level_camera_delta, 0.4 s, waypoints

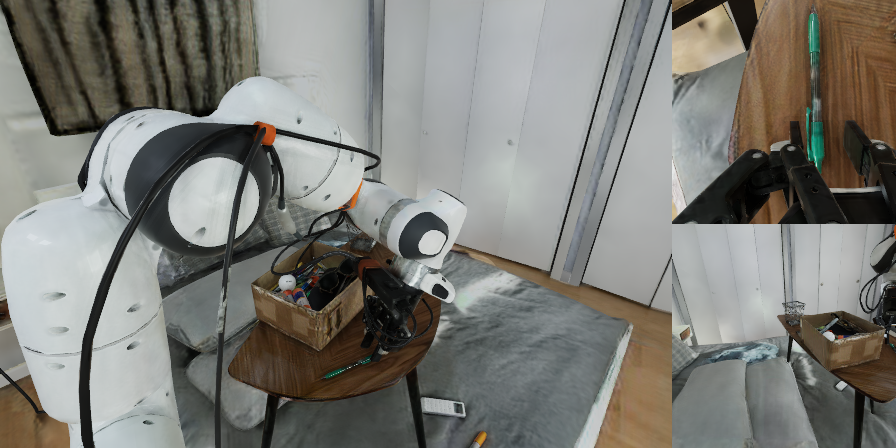R 47 564 532, -45 86 -22, -44 0 90, 37. Camera 590, -2 45 89, 100 5 0

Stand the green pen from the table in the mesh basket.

R500512502500499500463
